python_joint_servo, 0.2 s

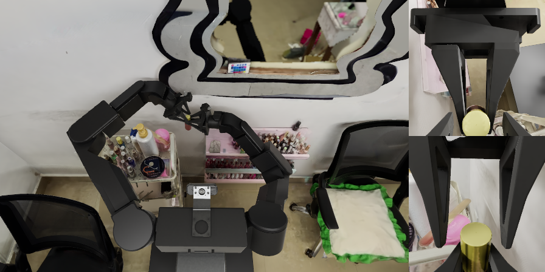R joints -56 19 42 -96 -72 23 46, 452 62 349, 17 97 -17, 98 -17 0, 19. L joints 103 -35 -93 77 110 -57 -63, 452 68 376, -12 -64 -76, -98 18 0, 39. Camera -171 -1 1218, 53 -1 -85, 1 -100 1
right.servo_j([-0.975, 0.338, 0.733, -1.684, -1.250, 0.399, 0.810])
right.gripper.move(0.019)
left.servo_j([1.798, -0.603, -1.619, 1.339, 1.924, -0.995, -1.094])
left.gripper.move(0.039)

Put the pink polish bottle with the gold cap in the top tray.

right.gripper.move(0.005)
left.servo_j([1.798, -0.603, -1.619, 1.339, 1.924, -0.994, -1.094])
left.gripper.move(0.038)
